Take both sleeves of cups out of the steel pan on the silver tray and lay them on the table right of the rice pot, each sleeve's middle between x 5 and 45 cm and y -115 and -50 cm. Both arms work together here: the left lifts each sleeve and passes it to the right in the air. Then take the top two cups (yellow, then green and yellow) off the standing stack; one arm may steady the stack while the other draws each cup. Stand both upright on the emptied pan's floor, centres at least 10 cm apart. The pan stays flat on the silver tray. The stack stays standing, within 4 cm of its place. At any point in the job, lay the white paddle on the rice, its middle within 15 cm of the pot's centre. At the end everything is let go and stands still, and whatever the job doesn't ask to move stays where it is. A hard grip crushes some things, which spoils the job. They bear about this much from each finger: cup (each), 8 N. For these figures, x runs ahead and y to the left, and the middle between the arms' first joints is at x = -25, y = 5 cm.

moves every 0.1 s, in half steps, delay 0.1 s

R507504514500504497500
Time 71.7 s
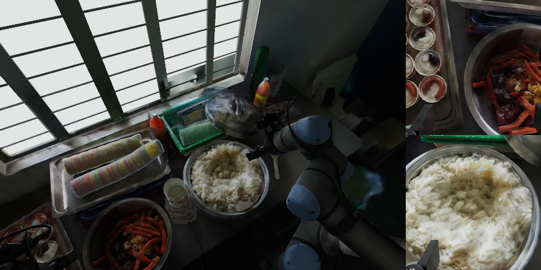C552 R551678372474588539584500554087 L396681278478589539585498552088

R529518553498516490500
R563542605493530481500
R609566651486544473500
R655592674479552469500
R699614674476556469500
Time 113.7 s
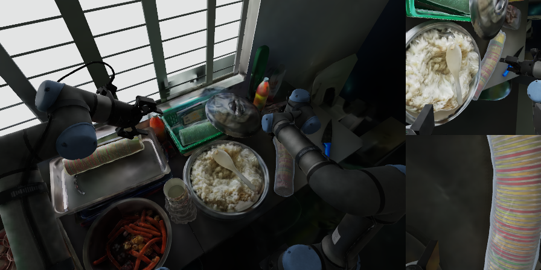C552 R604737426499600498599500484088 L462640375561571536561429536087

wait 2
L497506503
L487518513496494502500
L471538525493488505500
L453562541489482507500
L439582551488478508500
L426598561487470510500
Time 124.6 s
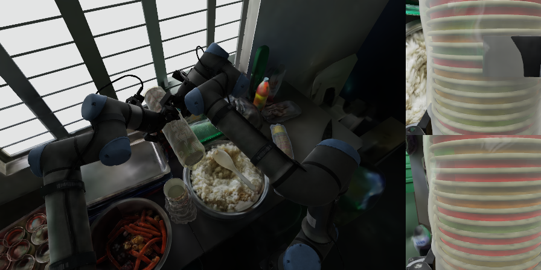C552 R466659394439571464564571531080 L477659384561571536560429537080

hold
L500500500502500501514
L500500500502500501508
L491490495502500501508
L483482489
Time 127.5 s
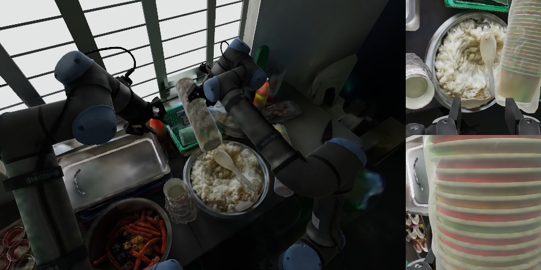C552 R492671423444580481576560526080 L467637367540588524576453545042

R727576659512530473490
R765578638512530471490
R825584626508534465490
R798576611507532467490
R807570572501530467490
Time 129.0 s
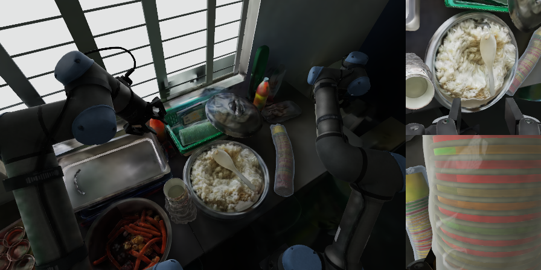C552 R664710455500600500597500475080 L467637367540588524576453545042

R501500498
hold
R501496498
hold
hold
hold
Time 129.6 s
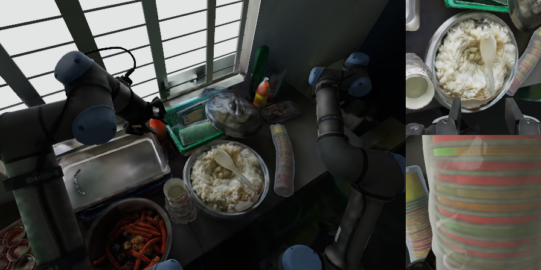C552 R664711455500600500597500476080 L467637367540588524576453545042

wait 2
R502528507
R505602519497500500490
R507698526493500502490
R504776517490500502490
R498792496490500502490
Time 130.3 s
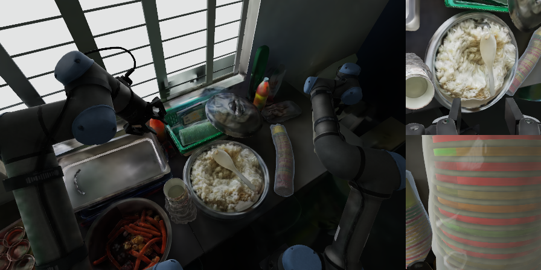C552 R665738458499600498597500476080 L467637367540588524576453545042

R494760476493500502490
R493678474
R496586483
R498524496
R498506499
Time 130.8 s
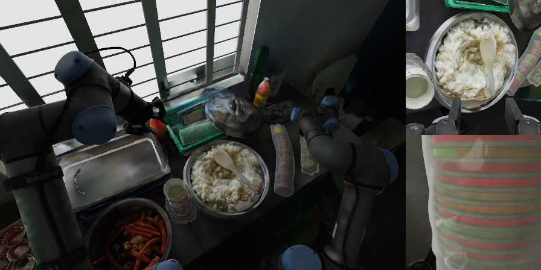C552 R664774454499600495597500476080 L467637367540588524576453545042

R498506499
R498504499
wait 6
R500502500
R500504500
R499504502
R500504503
R500506500
hold
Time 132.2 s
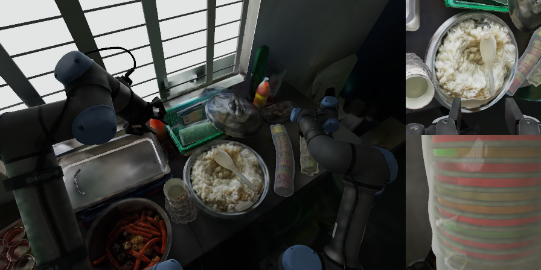C552 R664775454498600494597500476080 L467637367540588524576453545042

R500504500
R500504500
R500504500
R500506500
R500506500
R500506500
R500500500
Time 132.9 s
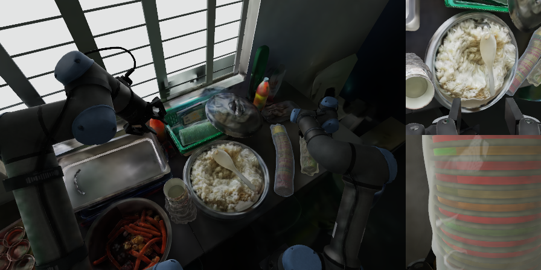C552 R664776455499600495597500476080 L467637367540588524576453545042

hold
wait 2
R500500500500500500514
R500500500500500500508
R500486500500500500508
R502472501500500500506
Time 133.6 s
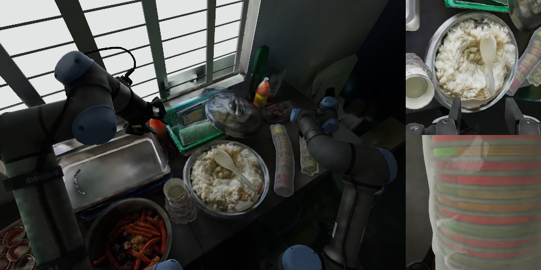C552 R664776455499600495597500476088 L467637367540588524576453545042

R502430504
R502396507
R501374508
R502376507
R502400507
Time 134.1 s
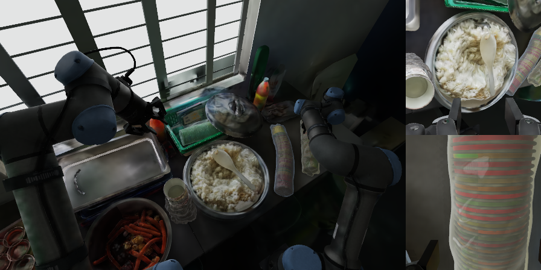C552 R664756456498600494597500476088 L467637367540588524576453545042

R501422506
R500460503
R502478501
R500494500
R500494500
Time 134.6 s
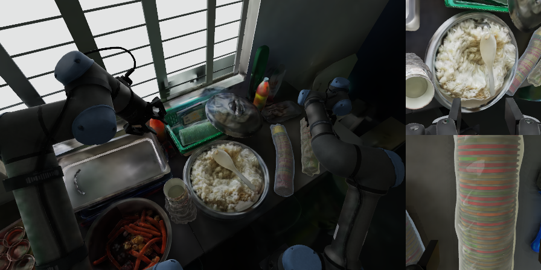C552 R664747456499600494597500476088 L467637367540588524576453545042

R500496500
hold
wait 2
L501508498
L504530495493500505500
L507560488488500514500
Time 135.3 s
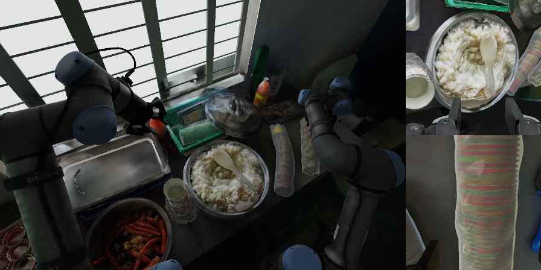C552 R664746456499600495597500476087 L467639367540589523576454546042

L511588478482500521500
L513614469481500526500
L515628458480500530500
L514636449483500533500
L513636441483500533500
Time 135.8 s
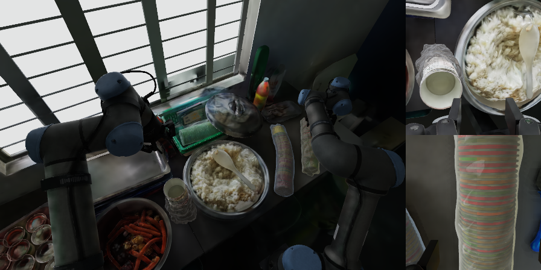C552 R664746456499600495597500476087 L470665359521597509583477551042

L510626438486500532500
L508608441488502529500
L503582450491502524500
L501550467496500515500
L500520484499500507500
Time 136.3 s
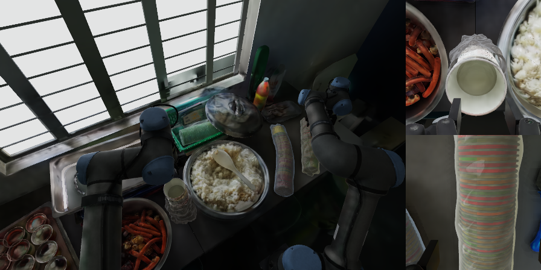C552 R664746456499600495597500476087 L471688348501600499586500551042

L501502496
hold
hold
hold
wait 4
L500526503501500498500
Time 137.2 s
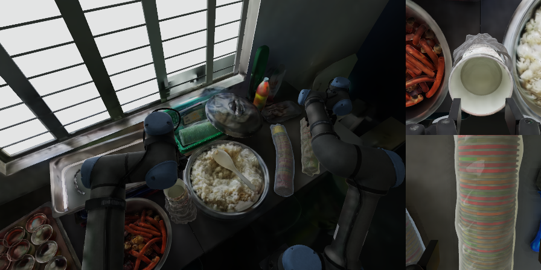C552 R664746456499600495597500476087 L471689347500600500586500551042

L502584504505500494500
L503636500511500491500
L504626493509500492500
L502566494505500497500
L501518498
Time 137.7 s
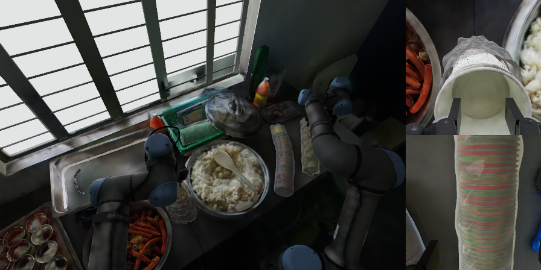C552 R664746456499600495597500476087 L472710347504600505586494551042

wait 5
L500502500
L500504500501500498508
L500506500501500498508
L500504500500500500508
L500504500
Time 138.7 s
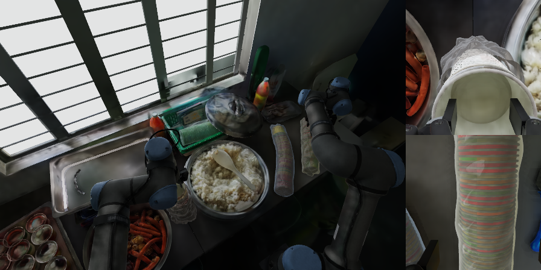C552 R664746456499600495597500476087 L472710347505600506586493551050

hold
L500506500
L499506502
L499506502
L499506502
L500506500
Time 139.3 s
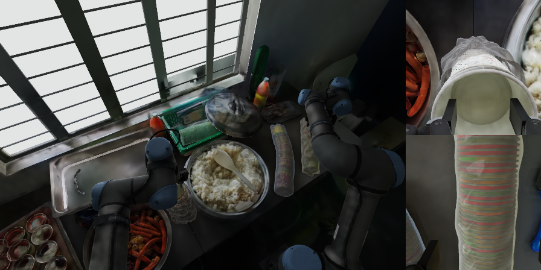C552 R664746456499600495597500476087 L472711347504600506586493551050

L500506500
L500506500
L500506500
L500506500
L500500500
L500500500
hold
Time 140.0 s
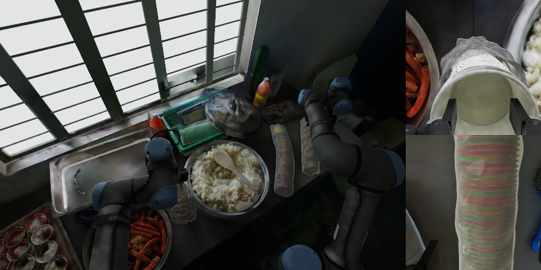C552 R664746456499600495597500476087 L472711347504600506586493551050

hold
L500486500
L498472499
L497442497
L497422495
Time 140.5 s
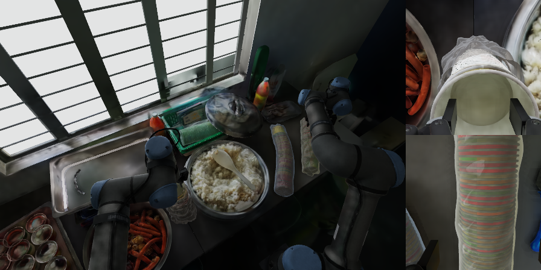C552 R664746456499600495597500476087 L472708347504600505586494551050

L493398496
L490392497
L481400507
L474414512
L480454512
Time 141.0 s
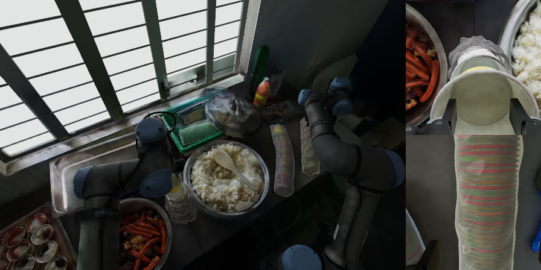C552 R664746456499600495597500476087 L469686347504600505586494551050

L491480505
hold
hold
hold
L493504512
L470522545
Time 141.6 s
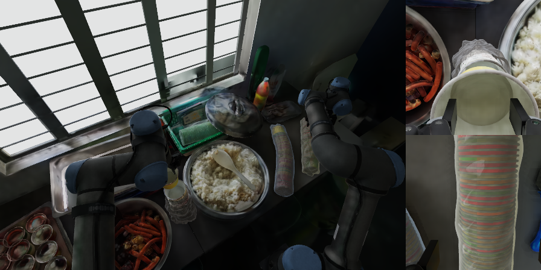C552 R664746456499600495597500476087 L467684348504600505586494551050

L434548591499500502500
L398580631
L366610654496500505500
L344640662496500505500
L329664657493500505500
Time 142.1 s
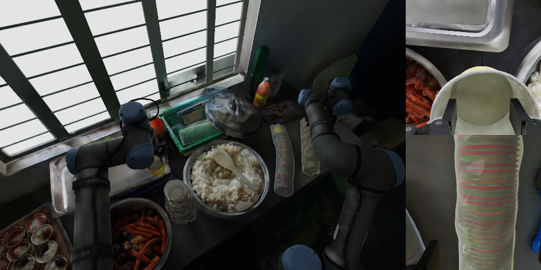C552 R664746456499600495597500476087 L445703376502600504586496551050

L326678639495500503500
L333678616
L352666587496500502500
L382636560
L425590534
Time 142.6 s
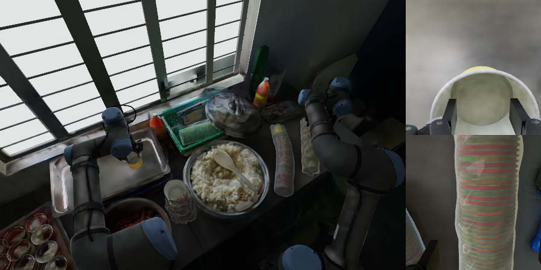C552 R664746456499600495597500476087 L410740401501600500586499551050

L466540513
L490510502
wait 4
L500504500
L500508500
L500508500
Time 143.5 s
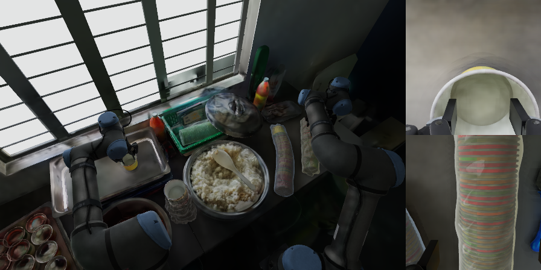C552 R664746456499600495597500476087 L405745402500600500586499551050

L500508500
L500504500499498502492
L500502500499498502492
L501458498500500500492
L504416498
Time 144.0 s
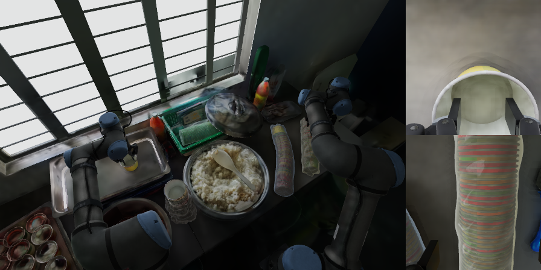C552 R664746456499600495597500476087 L405746402500600500586500551042

L528388479500500500508
L550392459502498501508
L575406438500500500507
L581416432
L586422428
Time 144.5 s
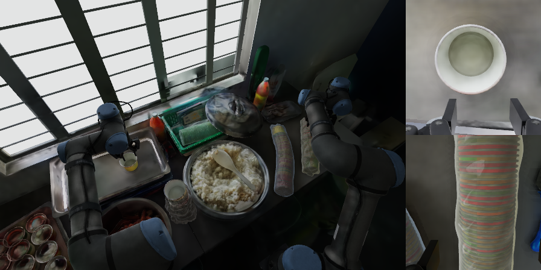C552 R664746456499600495597500476087 L416724393501600499586500551050

L587424427
L587422427502498501492
L587424427502498501492
L587422427502498501493
L586424428
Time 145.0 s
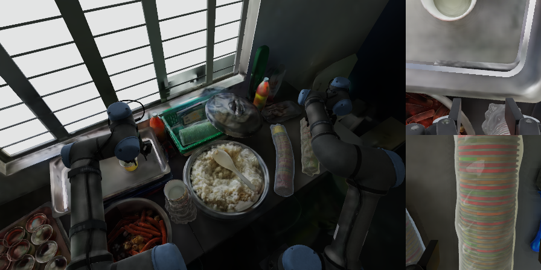C552 R664746456499600495597500476087 L436708377500600500586500551042

L586424428
L586426426
L586424426
L586424426
L586424428
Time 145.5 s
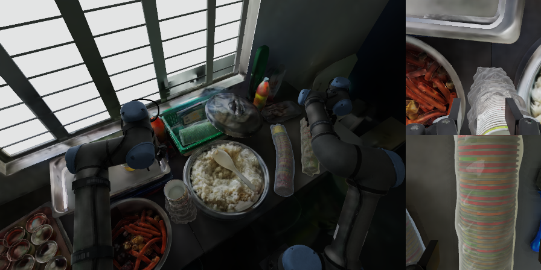C552 R664746456499600495597500476087 L455691361500600500586500551042

L587426427
L581430432
L575436435
L543458461
L518480481
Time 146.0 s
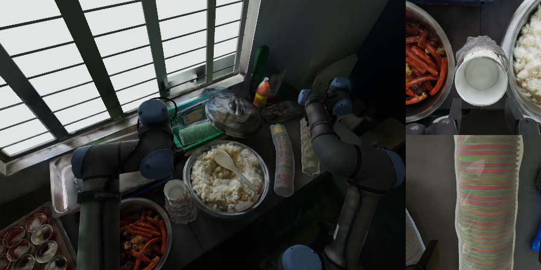C552 R664746456499600495597500476087 L472677347500600500586500551042

L498496499
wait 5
L500512503
L499552510501500498500
L500606513504500495500
L499648510506500492500
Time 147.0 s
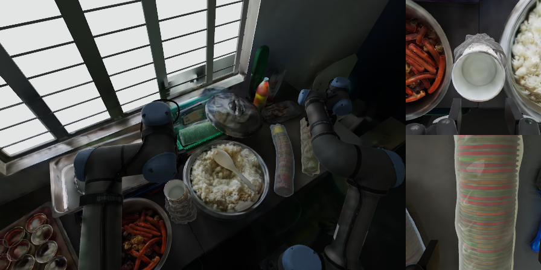C552 R664746456499600495597500476087 L472685348501600501586499552042

L501658498506500492500
L502642488505500494500
L503598487
L502548491
L501512498
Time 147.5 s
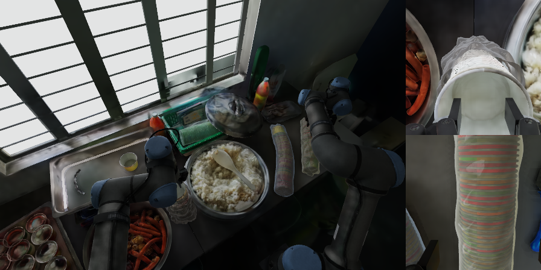C552 R664746456499600495597500476087 L472712347505600505585493552042

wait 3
L501502498
L503504497
L503504497
L501502498501502498508
L501502498501502498508
L500504500500500500508
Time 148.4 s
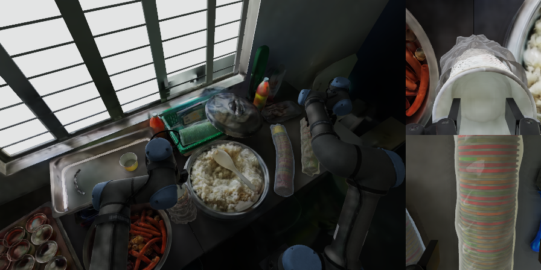C552 R664746456499600495597500476087 L472712347506600505586493551050

L500504500
L500504500
L500506500
L500506500
L500506500
L500506500
L502506501
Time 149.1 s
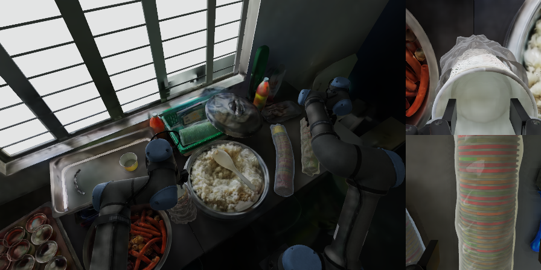C552 R664746456499600495597500476087 L472713347505600505585493552050

L502506501
L502508501
L500506500
L500506500
L500506500
L500506500
L500506500
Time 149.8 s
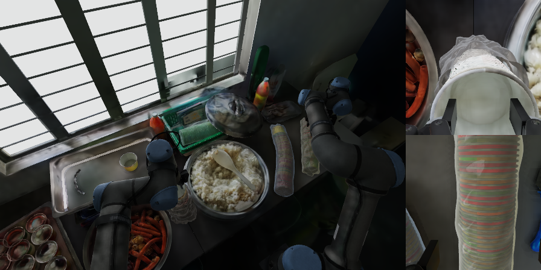C552 R664746456499600495597500476087 L472714347505600505585493551050

L500500500
hold
hold
hold
L500488500
L498474499
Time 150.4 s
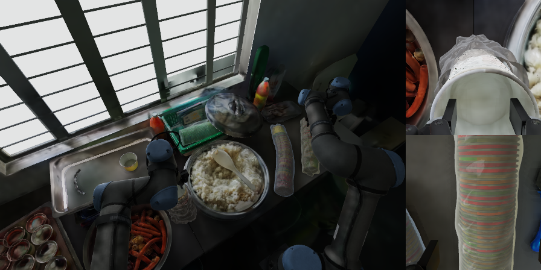C552 R664746456499600495597500476087 L472714347505600505585493552050

L497444497
L495422496
L491398495
L488392495
L479400500
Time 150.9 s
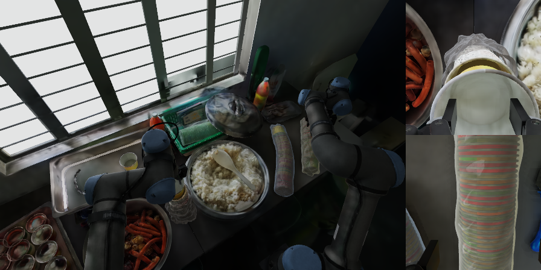C552 R664746456499600495597500476087 L471697346505600504585493551050

L471414507
L476454506
L489480504
hold
hold
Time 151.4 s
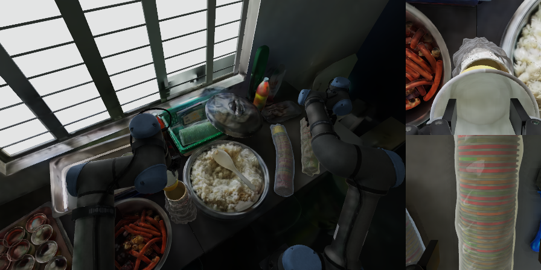C552 R664746456499600495597500476087 L467686347505600505585493552050

hold
L483508517
L434532560
L362570614499500504500
L289614655
L345586607
